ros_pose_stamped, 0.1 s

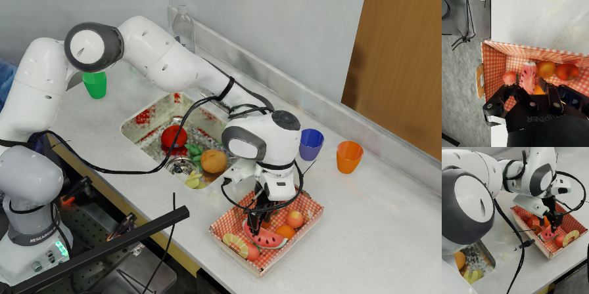R 392 -421 69, -22 -2 -97, 97 13 -22, 55. Camera -265 -872 1288, 49 44 -75, 67 -74 0
pose: {position: {x: 0.3916, y: -0.4206, z: 0.0695}, orientation: {x: -0.653, y: -0.749, z: 0.081, w: 0.079}}
gripper: {position: 0.0551}

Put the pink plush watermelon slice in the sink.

pose: {position: {x: 0.3902, y: -0.4269, z: 0.0410}, orientation: {x: -0.642, y: -0.759, z: 0.081, w: 0.068}}
